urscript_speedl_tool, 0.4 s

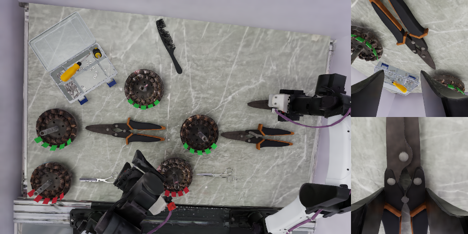R 466 775 -42, -35 94 -1, 2 2 100, 54. L -73 633 -201, 13 97 22, -62 25 -74, 52. Camera 804, 8 99 -11, 100 -8 0

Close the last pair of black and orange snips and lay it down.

speedl(in_tool([-0.006, -0.001, 0.002, 0.00, 0.00, 0.00]), a=5) # right
rq_move(214) # right
speedl(in_tool([0.000, 0.000, 0.000, 0.00, 0.00, 0.00]), a=5) # left
rq_move(105) # left
